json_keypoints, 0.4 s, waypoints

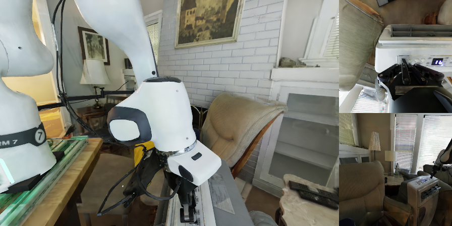R 472 -194 254, 21 -6 -98, 29 96 0, 0. Camera 371 -434 600, 16 95 -28, 99 -17 1
{"arm": {"points": [447.4, -186.9, 371.5, 469.3, -203.8, 254.4, 475.1, -184.7, 254.4]}}

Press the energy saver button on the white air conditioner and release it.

{"arm": {"points": [426.7, -181.1, 464.8, 440.6, -223.1, 347.5, 461.9, -153.8, 347.6]}}
